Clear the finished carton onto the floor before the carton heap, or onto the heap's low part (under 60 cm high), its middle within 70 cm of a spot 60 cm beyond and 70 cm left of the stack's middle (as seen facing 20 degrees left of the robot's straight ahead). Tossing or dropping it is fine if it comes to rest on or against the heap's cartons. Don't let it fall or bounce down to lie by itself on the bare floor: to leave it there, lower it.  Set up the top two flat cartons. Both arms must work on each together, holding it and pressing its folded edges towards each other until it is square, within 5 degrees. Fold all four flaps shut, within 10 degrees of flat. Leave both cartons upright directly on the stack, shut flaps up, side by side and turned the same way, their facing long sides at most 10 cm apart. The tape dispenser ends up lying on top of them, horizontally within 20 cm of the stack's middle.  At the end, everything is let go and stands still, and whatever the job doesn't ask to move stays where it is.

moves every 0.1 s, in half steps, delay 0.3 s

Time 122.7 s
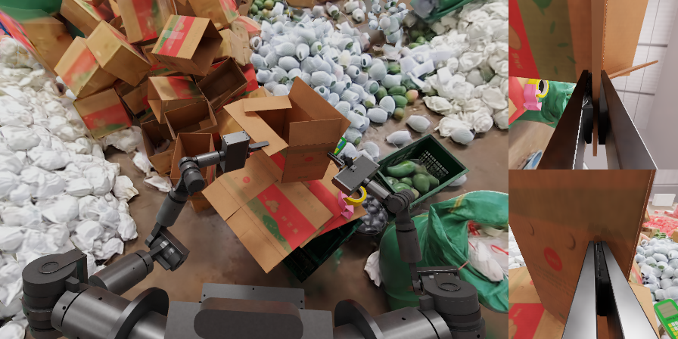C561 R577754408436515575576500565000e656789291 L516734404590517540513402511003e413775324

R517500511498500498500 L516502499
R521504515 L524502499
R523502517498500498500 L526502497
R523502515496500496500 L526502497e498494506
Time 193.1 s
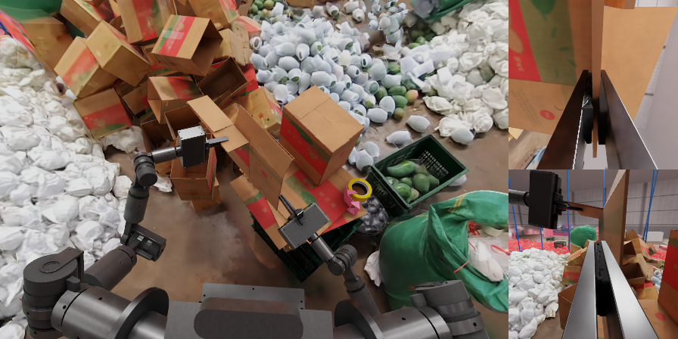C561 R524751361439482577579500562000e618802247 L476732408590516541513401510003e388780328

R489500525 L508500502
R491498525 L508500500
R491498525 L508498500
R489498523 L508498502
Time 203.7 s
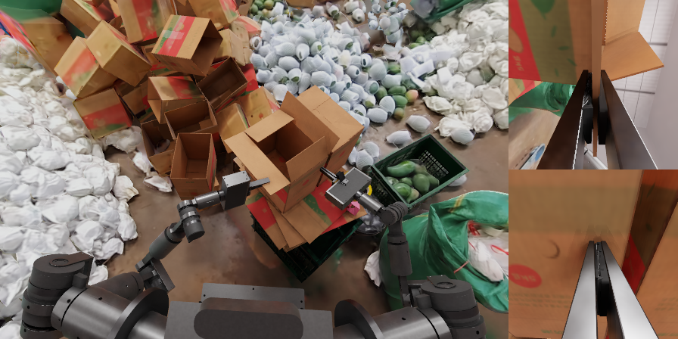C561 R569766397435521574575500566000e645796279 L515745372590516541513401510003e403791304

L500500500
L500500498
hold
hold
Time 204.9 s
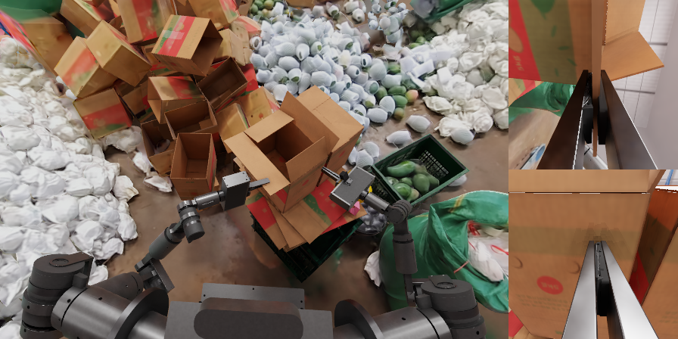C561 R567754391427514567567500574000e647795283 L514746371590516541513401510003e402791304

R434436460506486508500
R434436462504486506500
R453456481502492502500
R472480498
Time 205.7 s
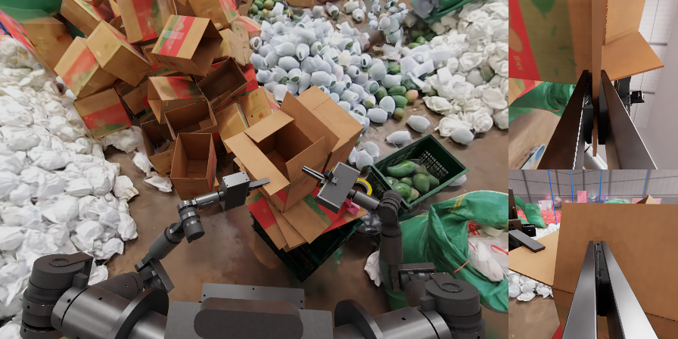C561 R544734379417507556556500583000e635792296 L514746371590516541513401510003e402791304

R483502521494502492500
R485500517496504494500
R485504515496504494500
R485512517493504490500
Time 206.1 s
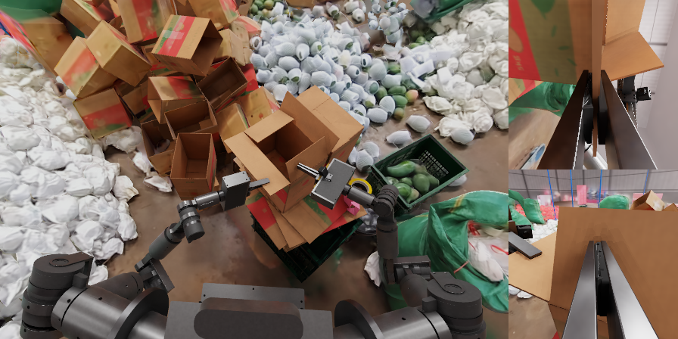C561 R540734383418513556556500583000e631790301 L514746371590516541513401510003e402791304

R485510519493504490500
R487508517496502494500
R489512513496502494500
R489518513493504490500
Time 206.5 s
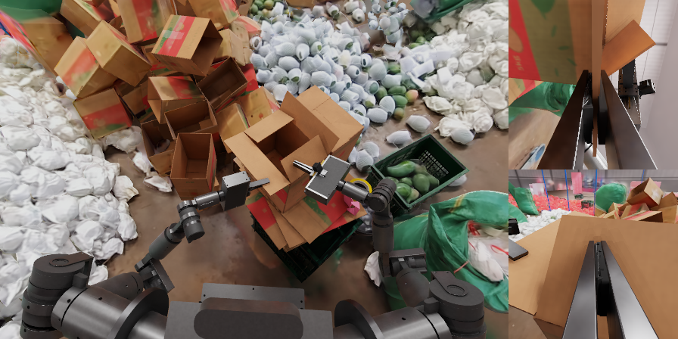C561 R536736387421521558559500581000e626787307 L514746371590516541513401510003e402791304

R489518515493504490500
R491514513494504492500
R490516509494504494500
R490522509494504492500
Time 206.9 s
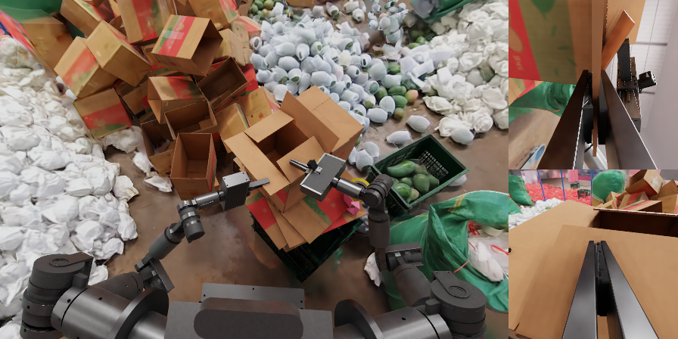C561 R534740390425529559562500579000e623785311 L514746371590516541513401510003e402791304

R492524508493504490500
R492518508496502494500
R496508504
hold
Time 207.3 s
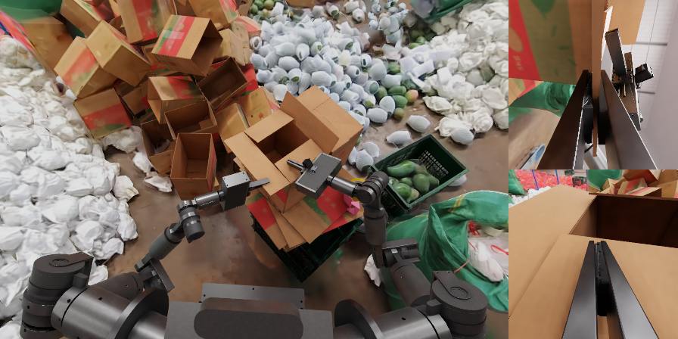C561 R533745392428536560564500577000e621784313 L514746371590516541513401510003e402791304

R495498510500504500500
R489494521500508500500
R487490523500506500500
R487490523500506502500
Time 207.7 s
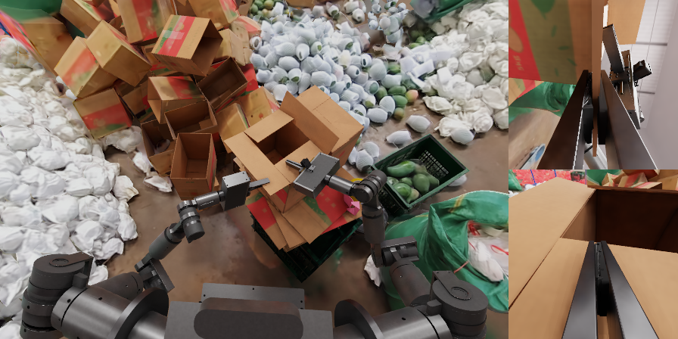C561 R532746393429537561565500576000e619783314 L514746371590516541513401510003e402791304

R489490523500508502500
R489490521502506502500
R487490521502506502500
R491494515
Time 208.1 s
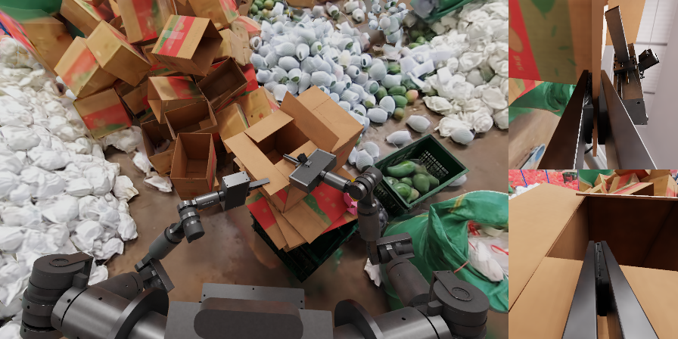C561 R530744399433537564569500572000e615781316 L514746371590516541513401510003e402791304

R489494515500504500500
R487494523500506500500
R485492523500504502500
R487492521502504502500
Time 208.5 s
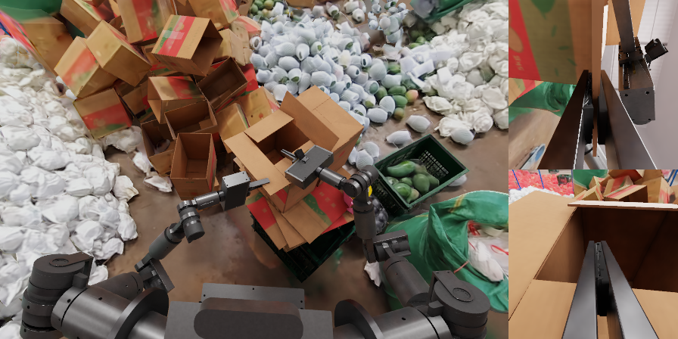C561 R527742403435536568572500569000e612780317 L514746371590516541513401510003e402791304

R487492521502504500500
R485492523500504500500
R485492523500506502500
R491494515
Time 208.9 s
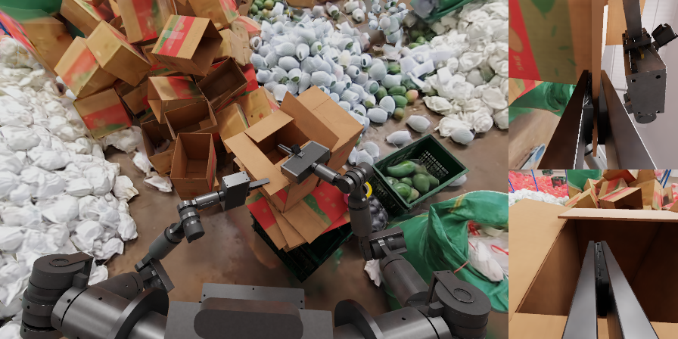C561 R524741408438535570574499567000e608778319 L514746371590516541513401510003e402791304

R489498513
R485498519
R483496521
R483496521
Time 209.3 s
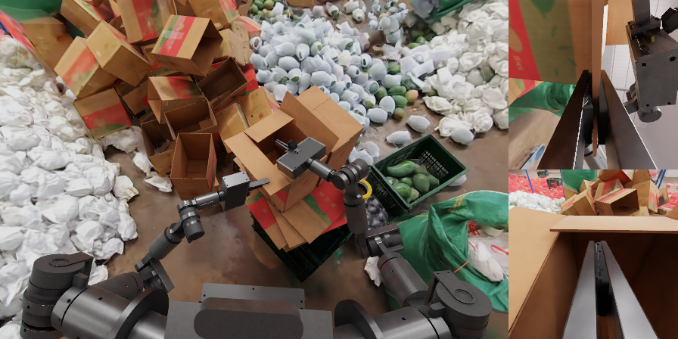C561 R522740412439534572576500565000e605776321 L514746371590516541513401510003e402791304

R483498519
R483498521
R483496521
R489496515
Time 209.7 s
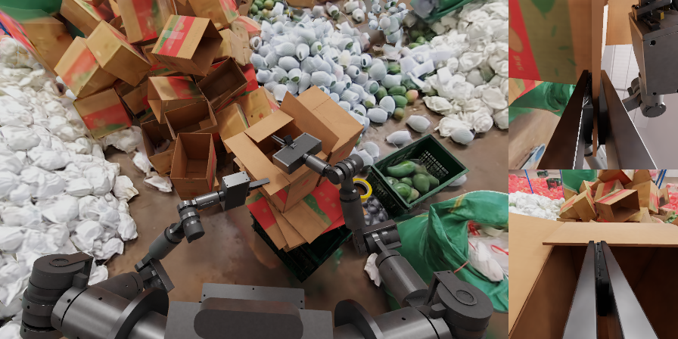C561 R518739417439534572576500565000e602773323 L514746371590516541513401510003e402791304

R489500515
R483504519e476494497
R483504519e474492497
R483504519
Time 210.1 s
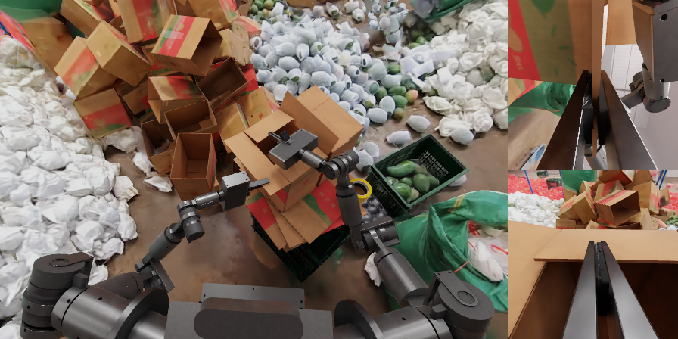C561 R515739421439534572576500565000e599771324 L514746371590516541513401510003e402791304

R483504521
R489502513
R492510508
R493522510
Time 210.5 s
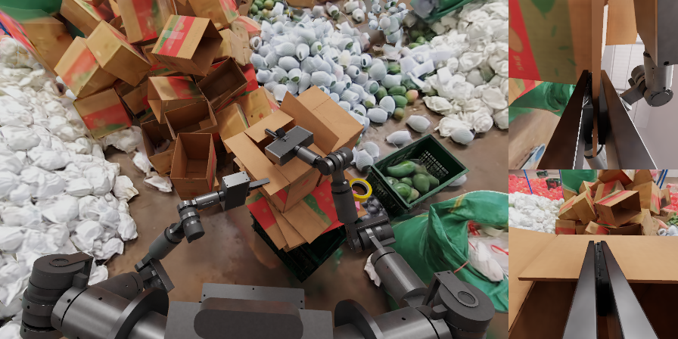C561 R511740426439534572576500565000e596769324 L514746371590516541513401510003e402791304

R494520506
R500520498e489510485
R504522494e493516480
R502514496
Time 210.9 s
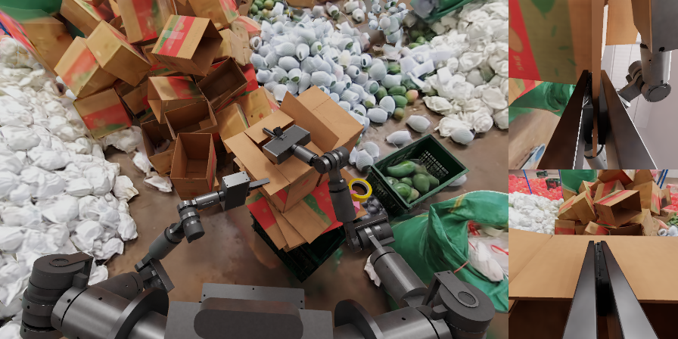C561 R510743427439534572576500565000e595770324 L514746371590516541513401510003e402791304

hold
R525470479504498502500
R552440455506494506500
R560434453508494508500
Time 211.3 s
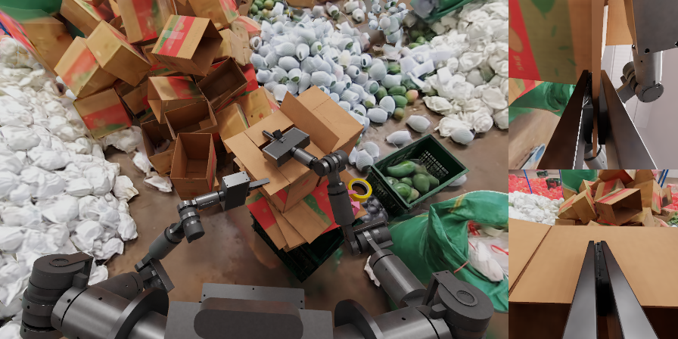C561 R510746426439534572576500565000e596772321 L514746371590516541513401510003e402791304

R562434453508496508500
R559436451508494508500
R560434453508494508500
R562434453508494508500
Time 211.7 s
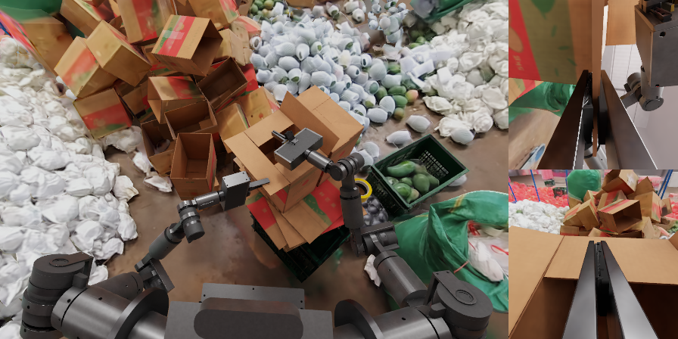C561 R522732416434527570573500568000e603774321 L514746371590516541513401510003e402791304

R560434453509494510500
R535464476504498504500
R508494498
hold
